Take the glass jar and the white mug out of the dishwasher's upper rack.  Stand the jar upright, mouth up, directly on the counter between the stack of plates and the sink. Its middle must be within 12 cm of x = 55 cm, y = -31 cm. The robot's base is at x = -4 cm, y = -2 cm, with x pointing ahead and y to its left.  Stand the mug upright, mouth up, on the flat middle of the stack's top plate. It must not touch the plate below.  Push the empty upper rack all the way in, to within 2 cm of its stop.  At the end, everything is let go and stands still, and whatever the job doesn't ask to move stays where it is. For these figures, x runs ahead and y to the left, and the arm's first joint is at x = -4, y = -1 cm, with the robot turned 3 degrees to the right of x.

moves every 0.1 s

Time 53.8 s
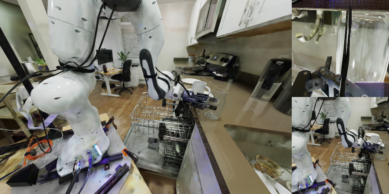C526 R595558343580500439561502580089e481463345

R499493500
R499492500
R499493500
R498494500
R498497499
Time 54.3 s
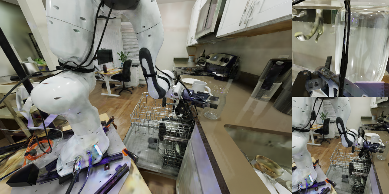C526 R595556343580499440560501580089e480462344

R498500499
R490501506
R483501514
R464500526
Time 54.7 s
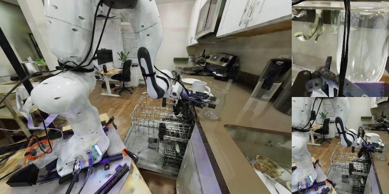C526 R593557345580500441559502580089e478461345

R447498534
R423495535
R406493532
R401498535502499500500
